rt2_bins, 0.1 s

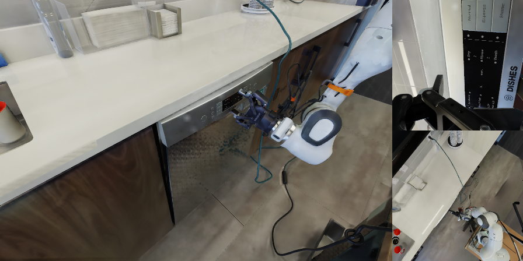R 580 6 -90, 93 24 28, 27 6 -96, 88. Camera 237 490 296, 55 -48 -68, -66 -75 1

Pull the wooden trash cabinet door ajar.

0 119 124 126 127 130 128 0
